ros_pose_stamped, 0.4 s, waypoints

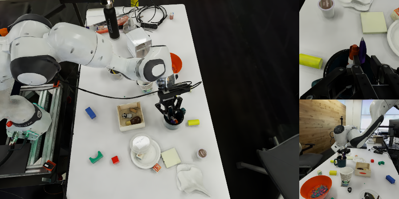R 695 -58 126, 16 -63 -76, -97 -25 0, 24. Camera 565 -399 999, 3 45 -89, 100 -8 -1
pose: {position: {x: 0.6951, y: -0.0579, z: 0.1264}, orientation: {x: 0.743, y: -0.574, z: 0.270, w: 0.212}}
gripper: {position: 0.0243}

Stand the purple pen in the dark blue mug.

pose: {position: {x: 0.6914, y: -0.0408, z: 0.1477}, orientation: {x: 0.745, y: -0.574, z: 0.267, w: 0.210}}
gripper: {position: 0.0276}
